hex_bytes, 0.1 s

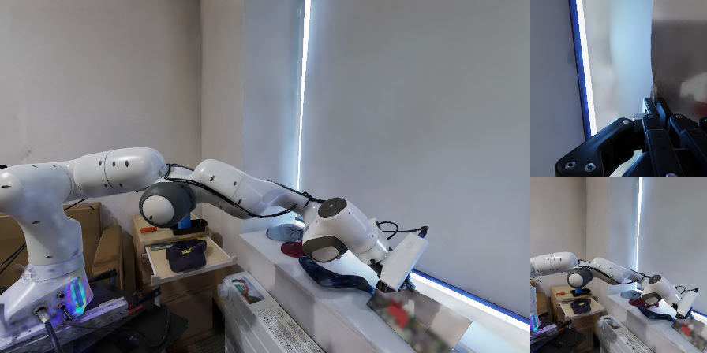R 406 372 628, 72 67 18, -62 74 -26, 8. Camera 476, 0 12 99, 100 -2 0

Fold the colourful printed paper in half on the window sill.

800800800800800800FEF
